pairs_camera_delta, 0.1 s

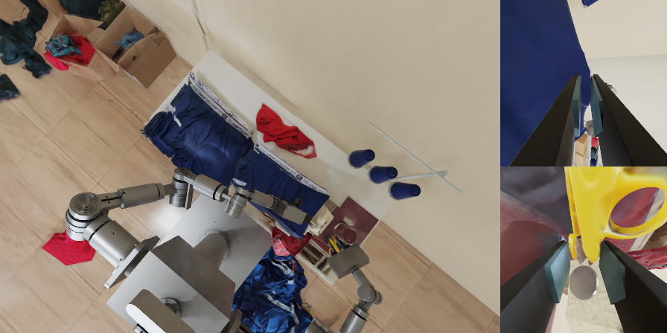R 390 353 1239, -29 -50 81, -89 45 -4, 31. L 211 193 1002, 83 39 39, 36 16 -92, 9. Camera 1308, 0 -11 -99

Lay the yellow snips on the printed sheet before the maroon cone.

R: position x=+0 y=+0 z=+0 grip=+8 | L: position x=+0 y=-1 z=-7 rotation rx=-0.3 ry=-0.1 rz=-0.1 grip=-9
